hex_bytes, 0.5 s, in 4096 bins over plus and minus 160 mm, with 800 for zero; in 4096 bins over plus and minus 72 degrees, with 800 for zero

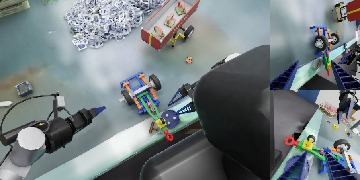R 150 799 218, -82 27 -51, -57 -45 69, 42. L -141 755 195, 51 64 58, 65 -72 23, 80. Camera 918, 0 94 35, 100 0 0

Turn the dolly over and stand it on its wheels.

81D91D82189274B6069838008008008008008003A5
